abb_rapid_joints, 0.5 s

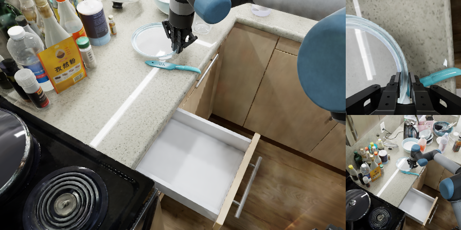R joints -188 -38 58 -115 -87 66, 839 35 62, 10 3 -99, -96 -28 -10, 12. Camera 277 438 651, 47 -32 -82, -57 -82 0
MoveAbsJ [-187.5,-37.9,57.6,-114.8,-87.4,66.5], vmax, fine, tool0;
g_MoveTo 12.3;

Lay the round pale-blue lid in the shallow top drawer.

MoveAbsJ [-184.2,-56.7,91.2,-130.6,-87.1,65.5], vmax, fine, tool0;
g_MoveTo 0.0;
